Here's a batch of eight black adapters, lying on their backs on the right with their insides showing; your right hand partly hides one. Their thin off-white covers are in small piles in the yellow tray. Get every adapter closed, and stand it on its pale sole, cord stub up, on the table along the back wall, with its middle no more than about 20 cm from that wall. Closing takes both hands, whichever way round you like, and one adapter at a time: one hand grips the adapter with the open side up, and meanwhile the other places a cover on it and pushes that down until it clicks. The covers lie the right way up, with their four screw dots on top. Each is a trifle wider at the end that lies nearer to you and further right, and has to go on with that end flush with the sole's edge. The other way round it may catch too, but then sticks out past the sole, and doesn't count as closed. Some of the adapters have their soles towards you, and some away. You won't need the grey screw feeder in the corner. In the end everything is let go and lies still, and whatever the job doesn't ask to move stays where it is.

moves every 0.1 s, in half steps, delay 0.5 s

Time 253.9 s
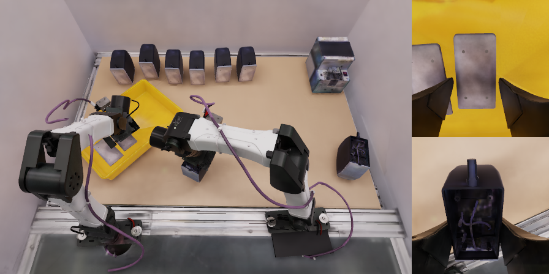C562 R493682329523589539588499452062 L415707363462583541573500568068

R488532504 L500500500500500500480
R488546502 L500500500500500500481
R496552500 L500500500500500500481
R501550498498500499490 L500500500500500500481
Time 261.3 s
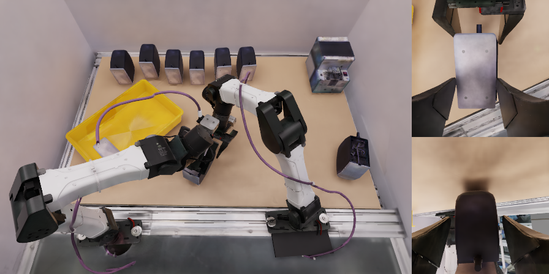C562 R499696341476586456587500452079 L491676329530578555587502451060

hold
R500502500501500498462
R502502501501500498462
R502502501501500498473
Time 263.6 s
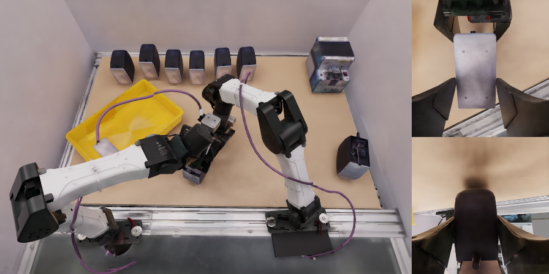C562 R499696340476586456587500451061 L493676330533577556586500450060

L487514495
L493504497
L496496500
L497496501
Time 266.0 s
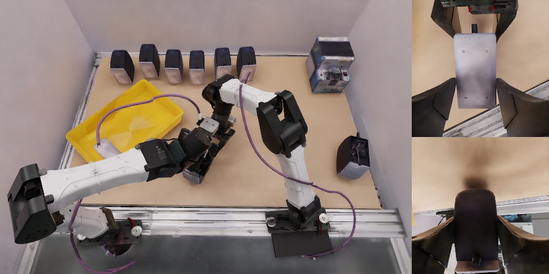C562 R499696340476586456587500451061 L491679329532577556586501449060

L405624430456504556490
L403628426455504559490
L403626426455504559490
L402620428457504558490
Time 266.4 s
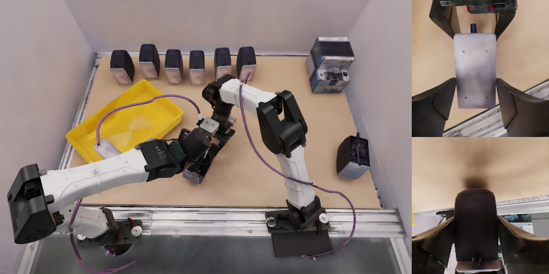C562 R499696340476586456587499451061 L491679328533577555586500449060

L404616427456506556490
L404616427456506556490
L416602436463506550490
L427586445468504543490
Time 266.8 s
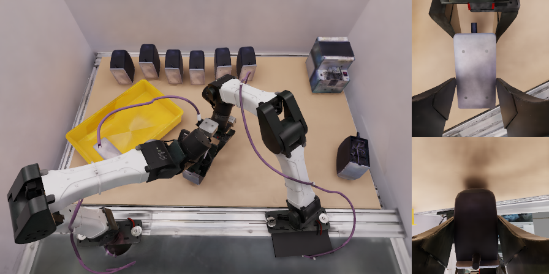C562 R499696340476586455587499450061 L491680328532577556587500450060

L455554467478504528490
L481522488490502513490
L493508495495502507490
L505494504500500500490
L501496503
hold
L501498503499500502514
L501498503499500502509
L501498503499500502507
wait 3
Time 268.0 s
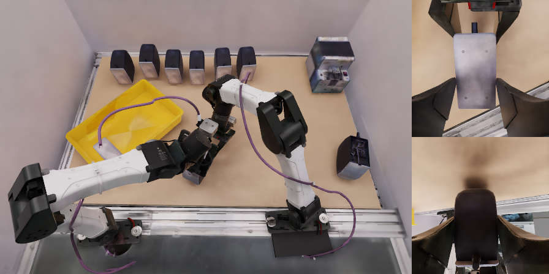C562 R498696340475586455587499450061 L491680328532577555587500450060

hold
hold
L500504500
L500506500
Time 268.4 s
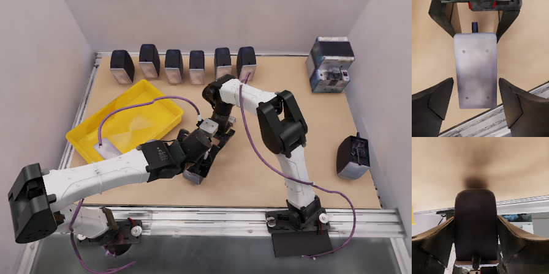C562 R498696340475586455587500451061 L491680328531577555587501450069

hold
hold
hold
hold
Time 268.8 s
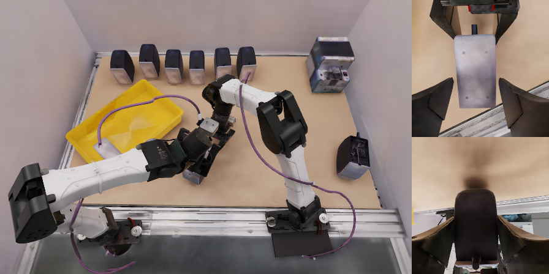C562 R498696340475586455587500451061 L491680329531577555587501450069

L498498499
L496496499499500502500
L491490494497500503500
L488484493496502505500
R501466487497502497490 L463468490496504505500
R500432472495504496490 L441456485495506507500
R519400484514498486490 L401444484495500502500
R540368497533494477490 L375432484497496497500
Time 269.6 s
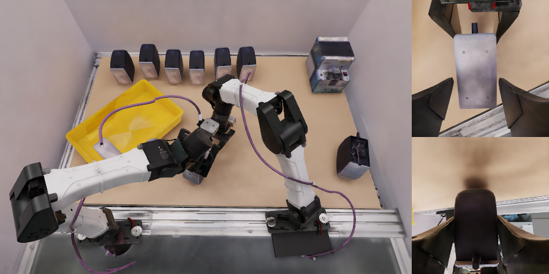C562 R498696340475586455587500451061 L491680329531578555587501450069

R578352538556488469490 L354452497498474495500
R611344573570486466490 L343486504497456497500
R631342602578486467490 L340538513488434502500
R642346618581484470490 L341568520486420503500
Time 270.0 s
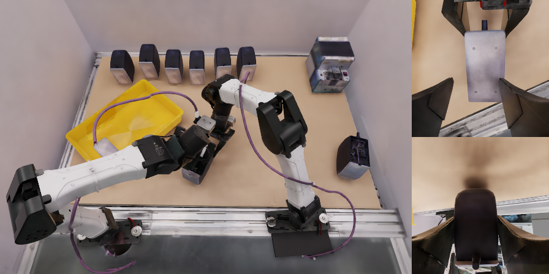C562 R498695340477587457588499452061 L486676329527579555587504451069

R642346624584482473490 L342574529486408498500
R634338627587480477490 L345570532491406496500
R624340632587476483490 L344562534494404493500
R615340643588474490490 L347562537497402492500
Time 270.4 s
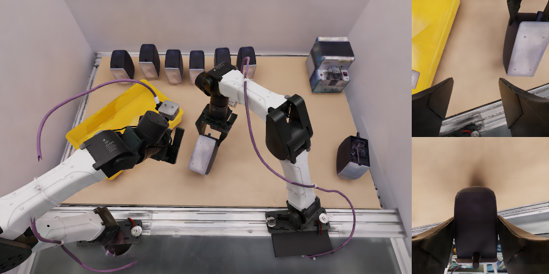C562 R504685349494599485591499459061 L464664332522575562594500467069

R620356652582472494490 L354564542499406491500
R626372659579472495490 L361570545499410491500
R634386660575472491490 L392576538503428493500
R634390660573470491490 L422580533507446494500
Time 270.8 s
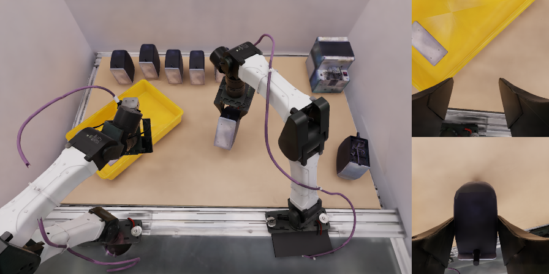C562 R524671370510597524595498467061 L435674339488579560598501519069

R627380661577468492490 L463584517506470496500
R620368667580466494490 L485588505505484498500
R616354678590466491490 L497576492501492498500
R613342690597468489490 L500564483496494499500
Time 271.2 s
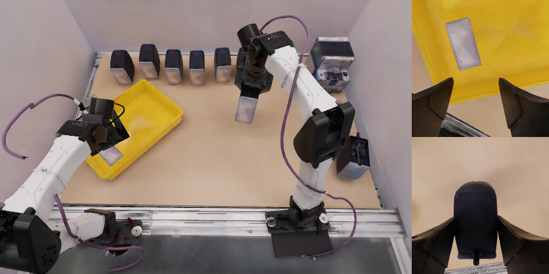C562 R543663389509588547597502478061 L412683345464582545578500562069

R577328693613470487490 L501540487
R544300690630472488490 L500526489
R488292663639472491490 L500520489
R447292638643470497490 L501520487
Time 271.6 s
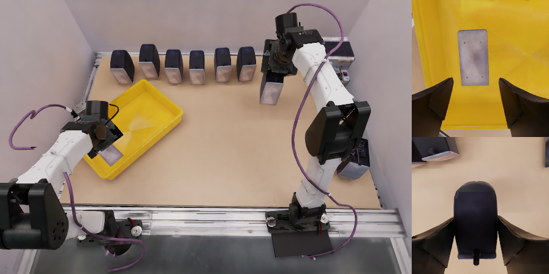C562 R562661404507580560599501487061 L407693347460582541571500570069

R434330611625472501490 L500520485
R433360592608476500490 L500520485
R448362576592482501490 L499518487
R467358566582488501490 L500510494
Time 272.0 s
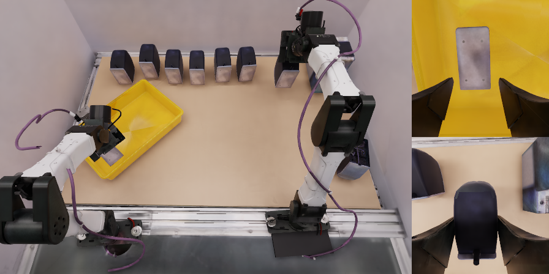C562 R576662424503562578600499497061 L407697347460582540571500570069

R487334564577492501490
R503310562575496500490
R506292561577498501490
R509286562577498501490
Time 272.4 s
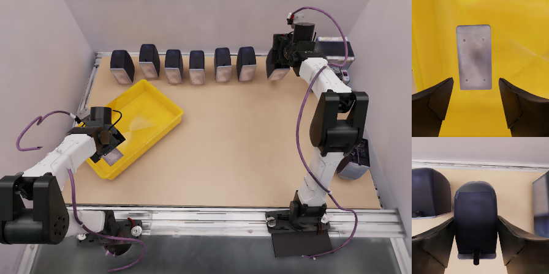C562 R568671431495550587600500506061 L407699345460583539570501571069

R508290559577498501490
R509294558575498502490
R508298555573500501490
R508306551568500502490
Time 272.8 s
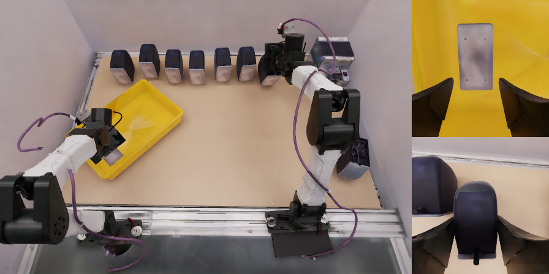C562 R565676431492550586600500509061 L407699345459583539569500572069

R507316546564500502490
R504328538560500501490
R500350532553500502490
R497384529545500501490
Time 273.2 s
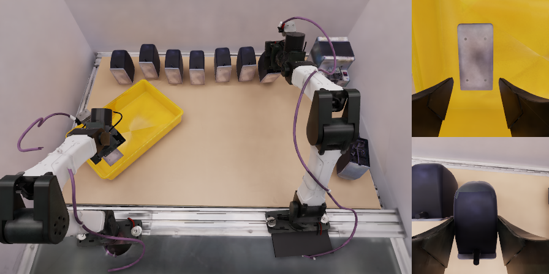C562 R565674433491545589599500510061 L407700345459583539569500572069

R496426526534500501490
R495464522523500501490
R496490516513500501490
R497500514508500501490
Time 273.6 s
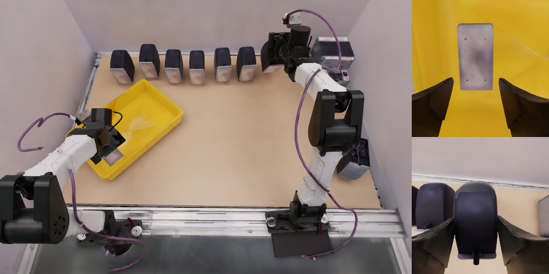C562 R566661436491533594600499510061 L407700345459583539569500572069

R497504512506500500490
R497502512506500500490
R499530508494500500490 L497502507503502499500
R500556504481500499490 L493504517504502500500
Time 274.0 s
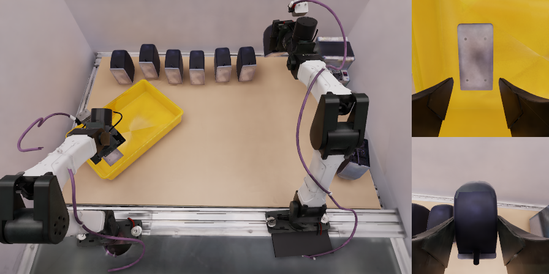C562 R566651438491522597600498509061 L407700345459583539569500572069

R501590507464500498490 L487514523
R502620512447500498490 L480522529
R502620522449500499490 L480526522
R503610525458500498490 L486526518
R501588518475500498490 L496518511503504497500
R500566515487500499490 L501512509501504496500
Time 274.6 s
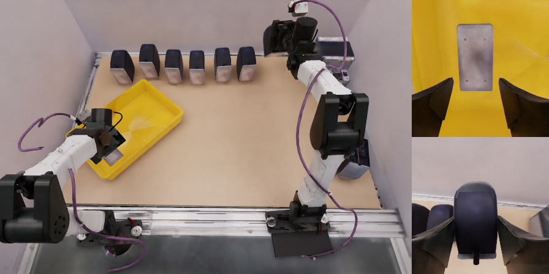C562 R566652438491525597600498509061 L407700346459583539569500572069

R500554511 L503504508501504496500
R501548509 L503502508501504496500
R500552506 L503500508501504496500
R500560504 L503500508501504496500
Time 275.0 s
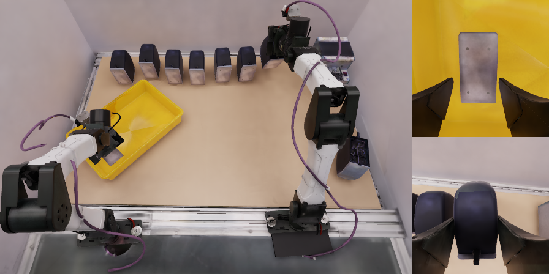C562 R566668441491545589600500510061 L404705347458582537568502573069

R501570496492500499490 L503500508501504496500
R501574492487500499490 L503498508501504496500
R501604477475500498490 L503498508501504496500
R501634460462500498490 L502498505
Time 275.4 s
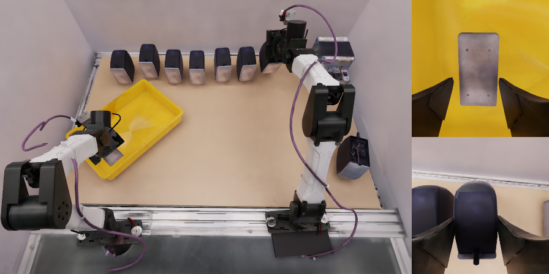C562 R566671442491545589600500510061 L403706347457582537568502573069

R502650451456500497523 L502498505
R503660445451500498523 L500496504
R503648445453502498520 L500496504
R504672431442500498500 L499496502
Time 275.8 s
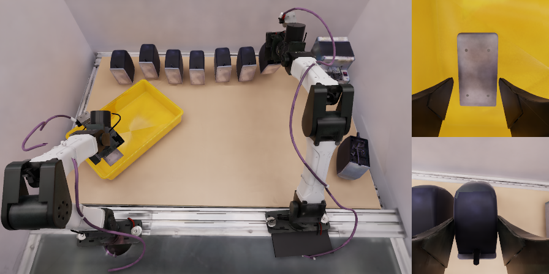C562 R566674442492545589600500510061 L404706347458583538569502573069

R505666424441500498500 L499496502
R504652420442500498500 L499496502
R504616411447500498500 L499496502
R505580403453500498500 L499496502
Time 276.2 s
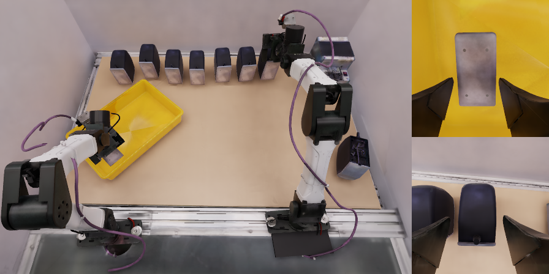C562 R566674444491542590600499510082 L404706347460583538570501572069

R506538379460500499500 L499496502
R509516361461500500500 L499496502
R519528340455502499500 L499496502
R530550329447502498500
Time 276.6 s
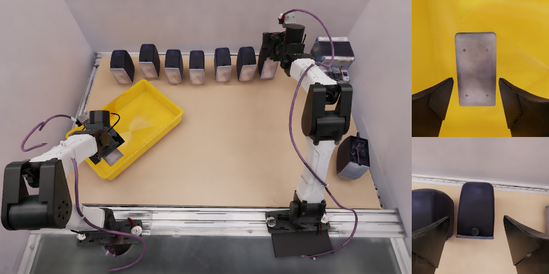C562 R566673444491542591600499510082 L404706347460583538570501572069

R553616314425506498500
R574674306406510499500
R587724296388514500500 L499498502
R590754286378514503500
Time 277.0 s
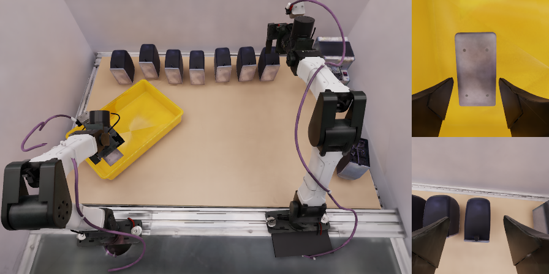C562 R566648434491529595600498510082 L404706347460583538570501572069

R588758277374514507500
R582748270375512510500
R575732265377512515500
R569720260380510520500
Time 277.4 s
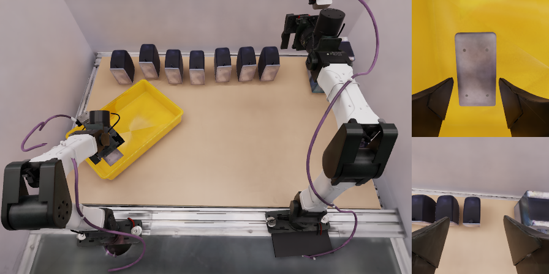C562 R574633416495526596600497506082 L404706347460583538570501572069

R562714255380510525500
R555706252382510530500
R546700251384510535500
R538690250387510541500
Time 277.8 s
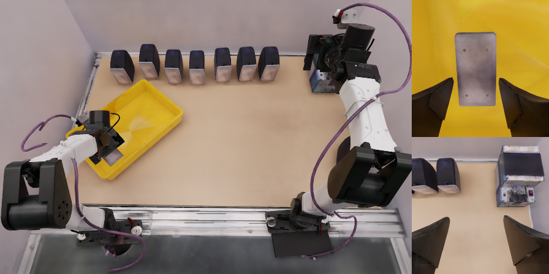C562 R594642393508549587600494494082 L404706347460583538570501572069

R528678259393510545500
R515666269399510552500
R491652309413508555500
R472642344425506558500
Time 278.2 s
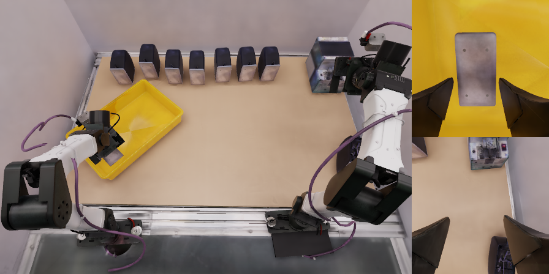C562 R613650370519567572598489484082 L404706347460583538570501572069

R444628387436502558500
R430614407443500557500
R421606418448498554500
R420604420450500555500
